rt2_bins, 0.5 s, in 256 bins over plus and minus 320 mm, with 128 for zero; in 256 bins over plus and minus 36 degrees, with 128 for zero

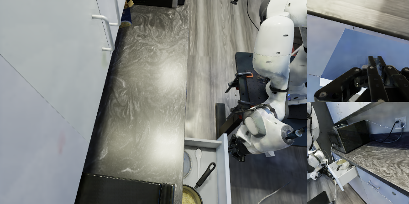R 302 354 -75, 28 -6 -96, -18 98 -11, 9. Camera 667 629 939, 3 -45 -89, -100 -7 1

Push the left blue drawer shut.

0 175 126 126 107 59 138 226
